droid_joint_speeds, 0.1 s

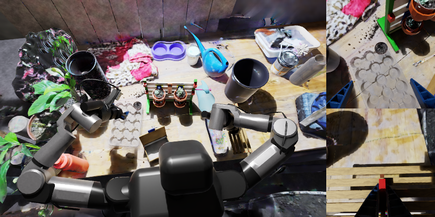R joints -92 -83 95 -126 -72 103 65, 298 -408 122, 2 -64 -77, -100 -3 -1, 10. L joints -69 99 -46 -118 103 58 81, 420 237 249, 48 -31 -82, -55 -83 0, 90. Camera 19 30 1137, 39 -2 -92, -9 -100 -2

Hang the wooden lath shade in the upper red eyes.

[-0.34, -0.01, -0.43, -0.35, -0.63, 0.00, 0.08, 1.00, 0.00, 0.00, 0.00, 0.00, 0.00, 0.00, 0.00, 0.11]
